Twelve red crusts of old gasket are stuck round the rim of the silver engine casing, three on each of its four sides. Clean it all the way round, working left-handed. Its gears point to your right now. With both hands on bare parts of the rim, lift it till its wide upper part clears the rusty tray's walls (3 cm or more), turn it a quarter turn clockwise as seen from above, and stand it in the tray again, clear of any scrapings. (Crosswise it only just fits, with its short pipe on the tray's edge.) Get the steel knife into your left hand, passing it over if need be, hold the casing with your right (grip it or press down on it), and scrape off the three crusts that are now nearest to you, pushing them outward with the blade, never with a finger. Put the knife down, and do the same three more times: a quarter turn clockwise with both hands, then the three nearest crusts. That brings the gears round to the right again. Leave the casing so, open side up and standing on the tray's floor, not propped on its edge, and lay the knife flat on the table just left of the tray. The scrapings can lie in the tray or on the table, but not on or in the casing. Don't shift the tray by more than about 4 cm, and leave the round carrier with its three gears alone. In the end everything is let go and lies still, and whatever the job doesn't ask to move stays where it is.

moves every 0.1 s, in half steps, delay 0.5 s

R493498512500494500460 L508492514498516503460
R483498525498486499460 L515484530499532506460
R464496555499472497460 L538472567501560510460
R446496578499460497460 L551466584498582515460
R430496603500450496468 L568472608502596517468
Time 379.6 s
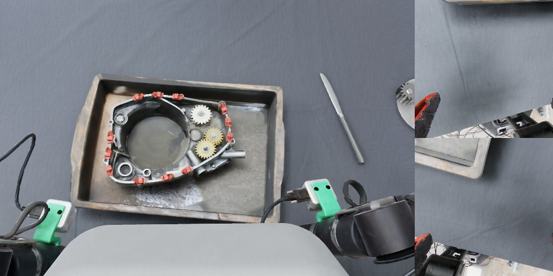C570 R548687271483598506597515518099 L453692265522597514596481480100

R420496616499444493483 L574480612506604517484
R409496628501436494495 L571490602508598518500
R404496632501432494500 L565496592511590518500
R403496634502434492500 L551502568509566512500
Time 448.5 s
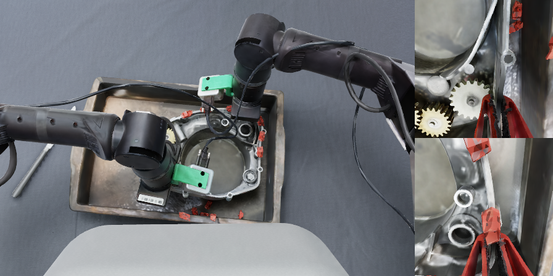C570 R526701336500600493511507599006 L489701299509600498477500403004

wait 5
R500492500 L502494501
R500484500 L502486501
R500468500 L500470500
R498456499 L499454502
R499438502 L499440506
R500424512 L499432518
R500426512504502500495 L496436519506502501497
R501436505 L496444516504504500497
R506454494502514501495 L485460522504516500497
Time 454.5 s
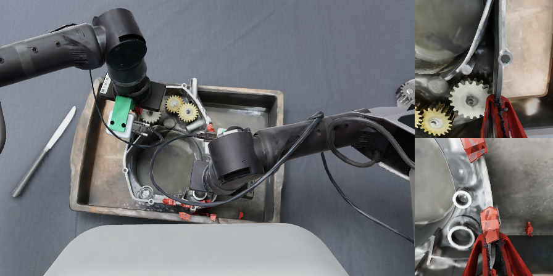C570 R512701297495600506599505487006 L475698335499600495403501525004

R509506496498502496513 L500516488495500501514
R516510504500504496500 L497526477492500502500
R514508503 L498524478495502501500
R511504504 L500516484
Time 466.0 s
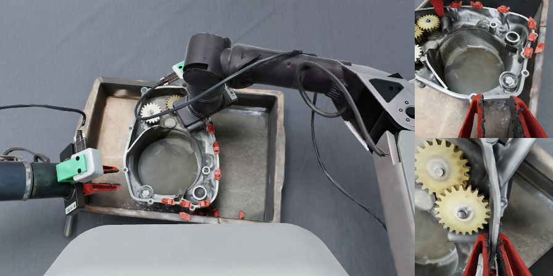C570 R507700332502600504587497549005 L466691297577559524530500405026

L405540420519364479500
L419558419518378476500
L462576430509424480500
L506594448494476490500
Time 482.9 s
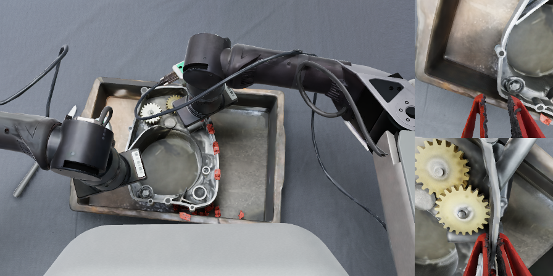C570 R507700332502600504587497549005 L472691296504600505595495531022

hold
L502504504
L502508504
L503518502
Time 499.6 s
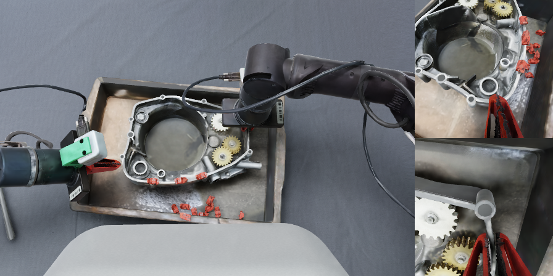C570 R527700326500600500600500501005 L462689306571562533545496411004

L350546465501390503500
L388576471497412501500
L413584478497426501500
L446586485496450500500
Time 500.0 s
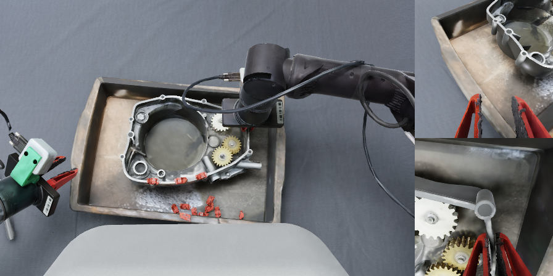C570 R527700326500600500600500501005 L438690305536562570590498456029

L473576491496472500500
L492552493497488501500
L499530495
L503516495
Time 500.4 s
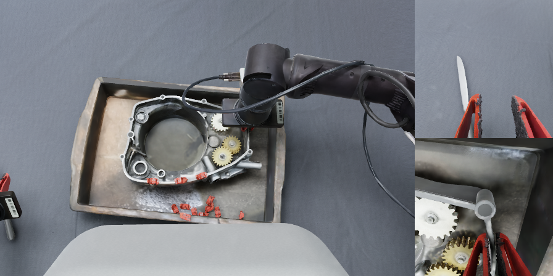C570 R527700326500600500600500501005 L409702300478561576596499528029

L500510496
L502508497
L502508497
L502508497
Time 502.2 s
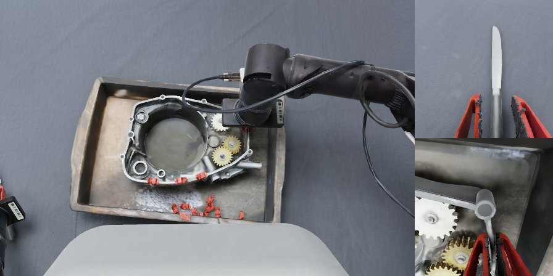C570 R527700326500600500600500501005 L405716298471562573593500537029

L503506499498502499471
L504506498498502499471
L504504498497500498484
L502504497497500498490
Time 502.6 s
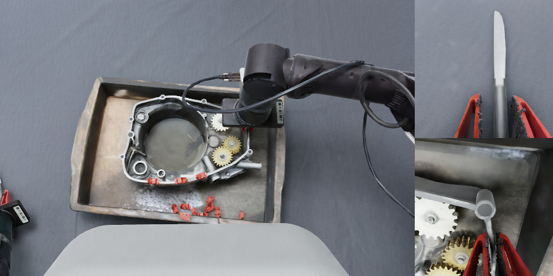C570 R527700326500600500600500501005 L405721298471561573593501537029

L504506498498500499490
L505504496498502499490
L502504497
L502504497
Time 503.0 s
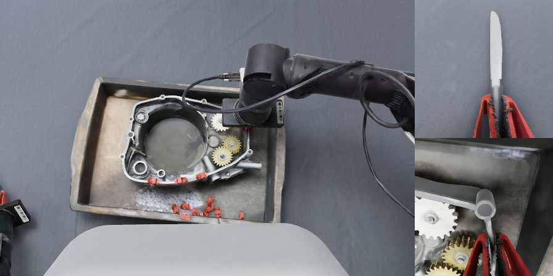C570 R527700326500600500600500501005 L405721299471561574593500537011

L502504497
L502504497
L502504497
L502504497
L502504497
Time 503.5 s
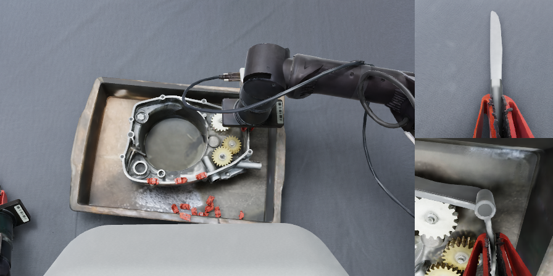C570 R527700326500600500600500501005 L405721299471561574593500536011

L502504497
L502504497
L502502497
L502502497
L501502498
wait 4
L501488498
L501476498
L514444503500510500490
L523414516503522502490
L553380532512548502490
L572366543517566503490
L597370544515586502490
L609374546515596502490
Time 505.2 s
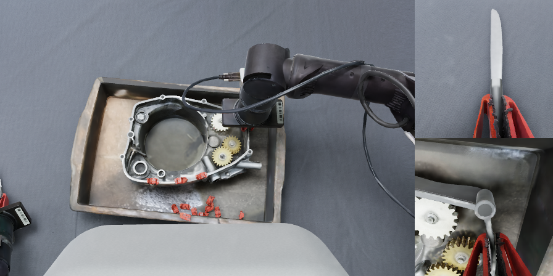C570 R527700326500600500600500501005 L409720295475566571594500533011

L616394550518602501490
L625412555519604499490
L620446557516598500490
L626462558515596497490
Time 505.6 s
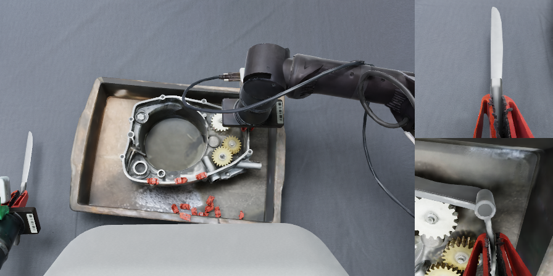C570 R527700326500600500600500501005 L432701297521567571597496475011

L612486550513582498490
L604500543510574499490
L572510534506550501490
L539518525507526504490
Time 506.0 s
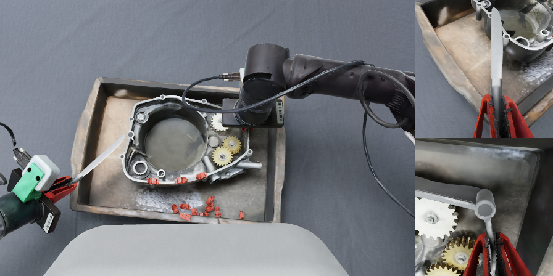C570 R527700326500600500600500501005 L458691300567563538553495415011

L506516517508512507490
L491510516508504507490
L489504512508504507490
L490500510508504507490
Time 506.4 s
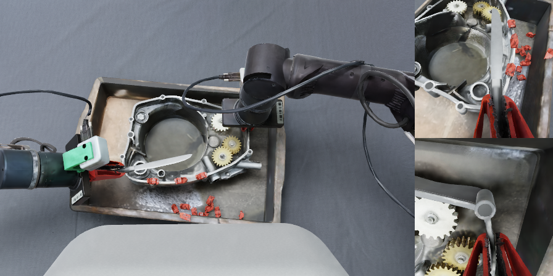C570 R527700326500600500600500501005 L475692304580559510515495401011

L489498512508502507490
L490498510508502507490
L488498509508504507490
L491498508506502506490
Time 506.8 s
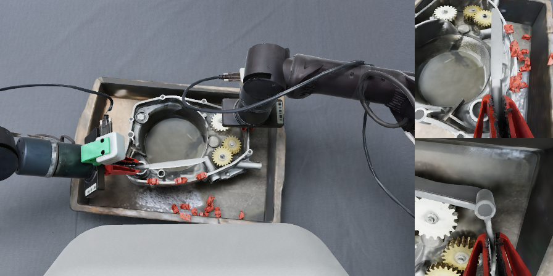C570 R527700326500600500600500501005 L477694305581559507511496401011

L493494508
L497496505
L496498502
hold
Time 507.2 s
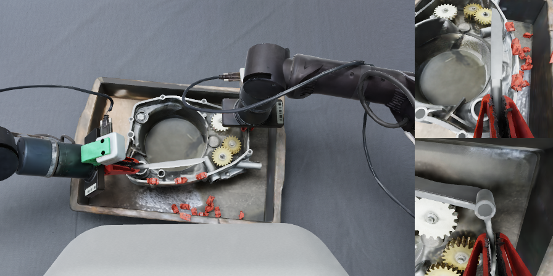C570 R527700326500600500600500501005 L477694305580560507510497401011

hold
hold
hold
hold
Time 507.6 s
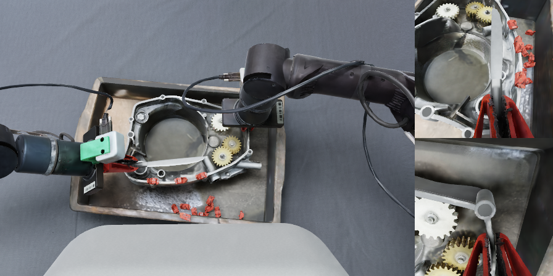C570 R527700326500600500600500501005 L476694307579561508510499401011

L501504498
L502506497499500502490
L503512495500502504490
L506516490499502506490
L508514491
L510510490499504502490
L509508492
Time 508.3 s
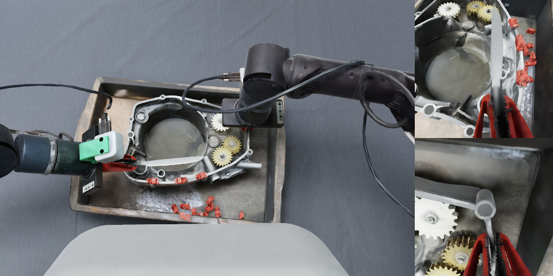C570 R527700326500600500600500501005 L475695307578562509511500401011

L508506493
L506506494
L506506494
L505504496
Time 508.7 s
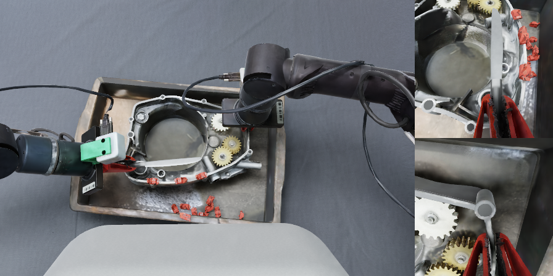C570 R527700326500600500600500501005 L475696307576564508510501401011

L505504496
L503504495
L502502497
hold
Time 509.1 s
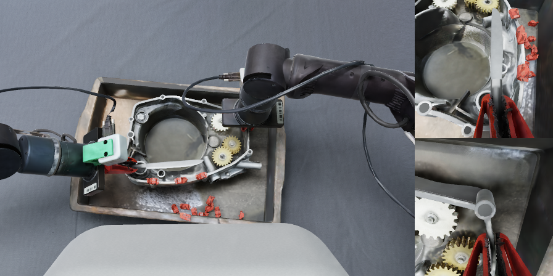C570 R527700326500600500600500501005 L476697306576564508509501400011

hold
hold
L500500496
L500500491
L502500480
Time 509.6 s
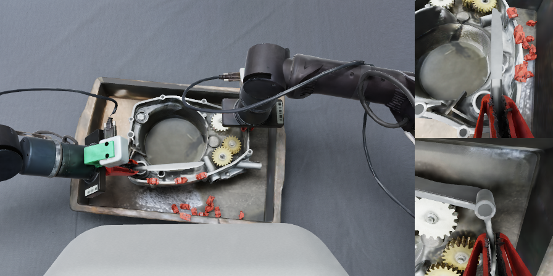C570 R527700326500600500600500501005 L476697306576564507509500400011

L500500475
L499500469
L497500468
L499502469
L499502474
L504500477499504502490
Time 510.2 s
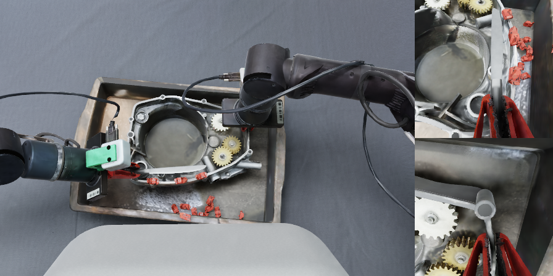C570 R527700326500600500600500501005 L477697303576564507509501400011

L507500476499510502490
L514498476499514502490
L519498474499516502490
L520500477500516500490
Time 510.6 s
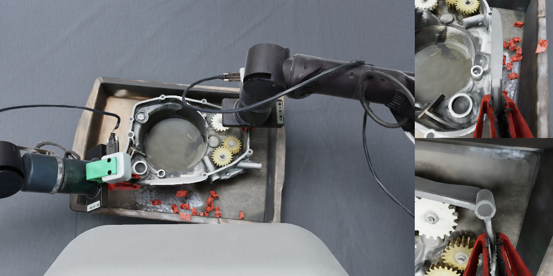C570 R527700326500600500600500501005 L478697297576564507508500400011

L516502479500514500490
L509512489499506502490
L505518496
L501520498
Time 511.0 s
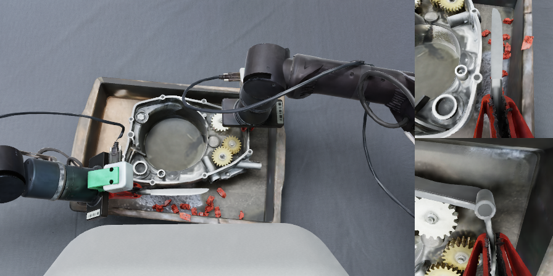C570 R527700326500600500600500501005 L479698293575566501501499400011

L498520499
L499512502
L500506500
hold
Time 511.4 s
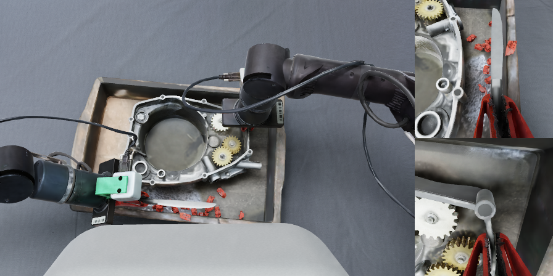C570 R527700326500600500600500501005 L481699290575566496495500400011

hold
hold
hold
L499500495
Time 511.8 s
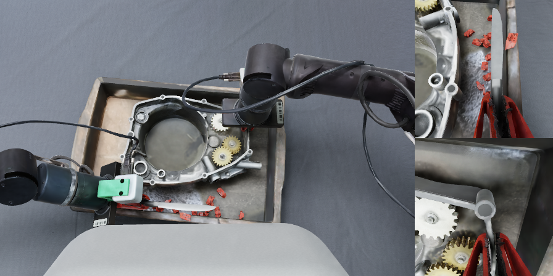C570 R527700326500600500600500501005 L481701290575566496495499400011

L498500492
L497500482
L499500474
L496500468
L496500468
L495498472
L495498476
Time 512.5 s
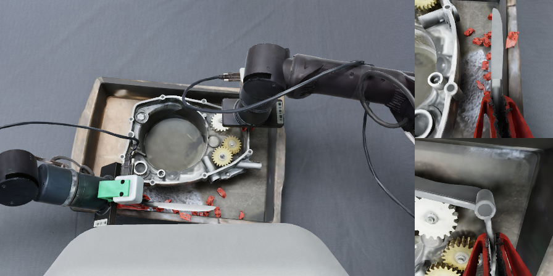C570 R527700326500600500600500501005 L481702289575566496495500400011

L496488486
L497478494
L498464499
L496454502
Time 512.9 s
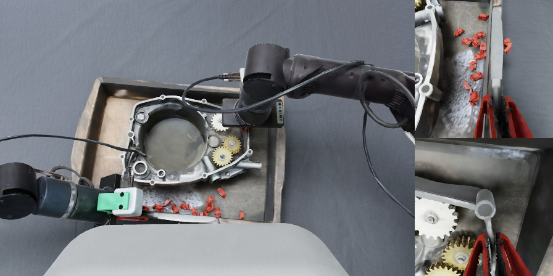C570 R527700326500600500600500501005 L481702284575566496495500400011

L495460504
L495472504
L496486502
L497492501
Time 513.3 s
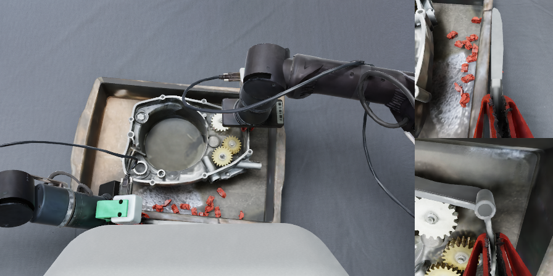C570 R527700326500600500600500501005 L481699282575566495495499400011

L497494501
L497494501
L497496501
hold
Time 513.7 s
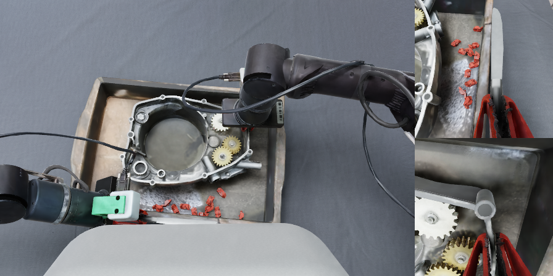C570 R527700326500600500600500501005 L481693282575566496495499400011

hold
hold
hold
L486488508500492500490
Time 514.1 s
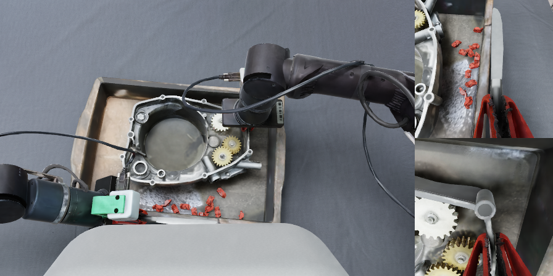C570 R527700326500600500600500501005 L481693282575566496495499400011

L471476518500484500490
L438458540503466499490
L416444558503452499490
R500500500500500500526 L388448572504440500490
R500500500500500500526 L376456581504432500490
R500500500500500500518 L366478582504428500490
L363494583504428500490
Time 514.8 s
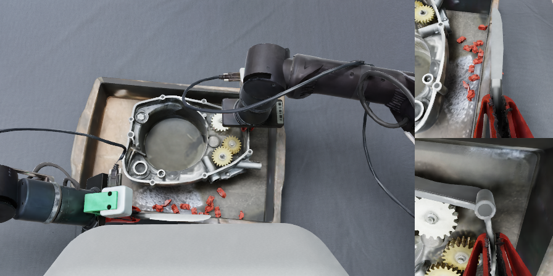C570 R527700326500600500600500501005 L476689285575566503507498400011

R503496502 L371524576504432500490
R503492502 L377548570503436502490
R502472501 L401580552501450503490
R502454501 L422598540499460502490
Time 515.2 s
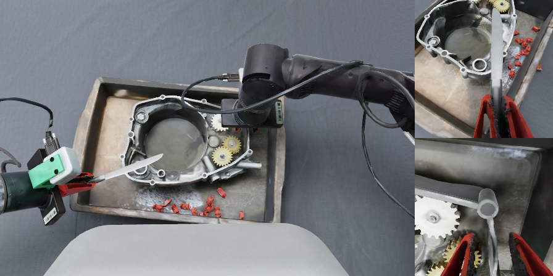C570 R527701326500600500600500501029 L454681301566566537551498414011

R505430503 L459612520497478501490
R510422503 L488616505497492501490
R527424490 L502612497
R540432479 L508606493
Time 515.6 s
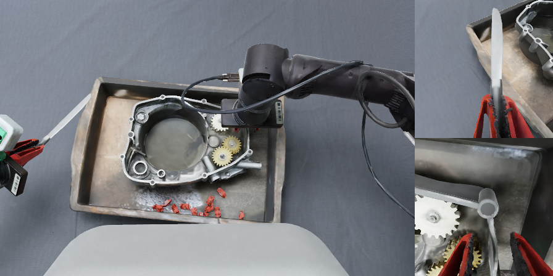C570 R526700325500600499600500501029 L431686315544563564583499444011

R559454465 L508586493
R569470459 L511570493
R577484454 L507544495
R578488452 L507528495
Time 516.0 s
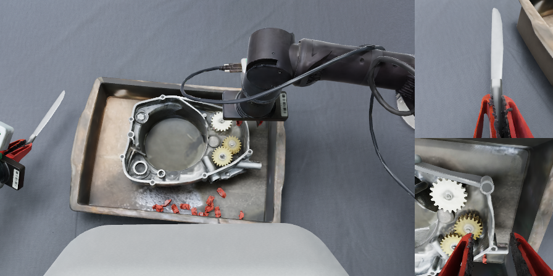C570 R527686324500600499600500502029 L423706319535564569589500455011

R568492458 L506512497500502500520
R558492464 L505508496500502500520
R537494480 L504508498500502500516
R521494491 L503508495
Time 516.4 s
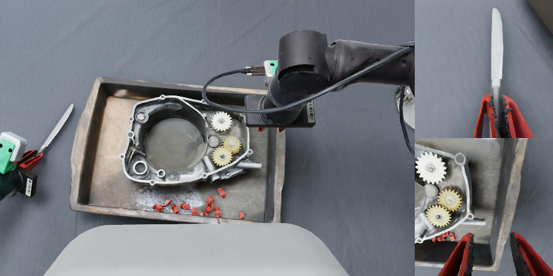C570 R538680316500600500600500502029 L424719318535564568589500455011

R510496499 L503508495
R504496500 L503508495
L504506498
L501504498
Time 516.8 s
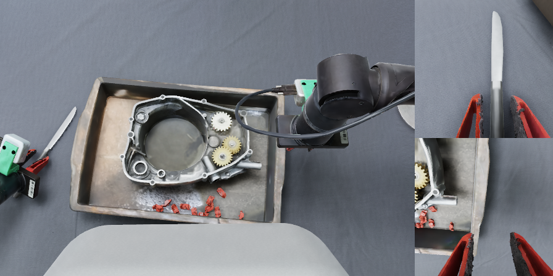C570 R549679309500600499600500501029 L424719319535564568589500454029

hold
hold
hold
hold
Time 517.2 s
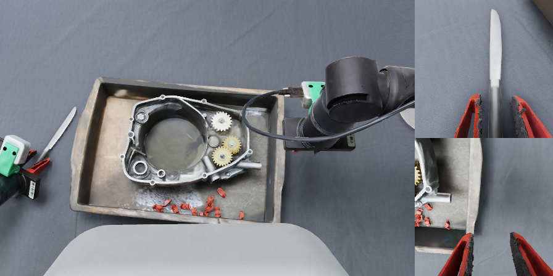C570 R549679308500600500600500501029 L425720318536564568589500454030

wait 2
L500486500
L500472500
L495444493
L486420488
L473410475
L466412467
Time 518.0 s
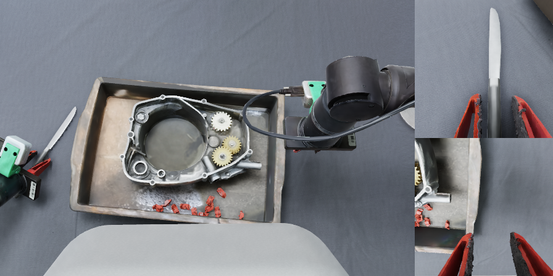C570 R549678308500600500600500501029 L425721318536565568589499454030

L468430468
L473446475
L484470488
L492484498
